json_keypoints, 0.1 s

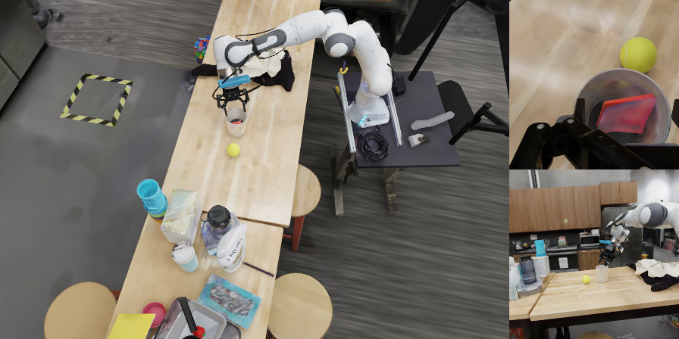R 665 154 139, -17 65 -74, 96 26 1, 85. Camera 629 1153 1527, -3 -45 -89, -100 3 2
{"arm": {"points": [685.3, 76.1, 227.6, 614.2, 140.4, 138.5, 715.0, 167.9, 139.1]}}

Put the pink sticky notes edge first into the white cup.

{"arm": {"points": [690.9, 52.1, 276.0, 619.2, 115.7, 187.0, 719.8, 143.5, 186.9]}}
